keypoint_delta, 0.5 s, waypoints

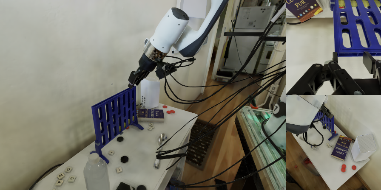R -39 241 645, -47 83 29, -54 -1 -84, 49. Camera 503, 1 42 91, 100 -1 0

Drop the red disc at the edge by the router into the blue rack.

R545486523511518474492494491
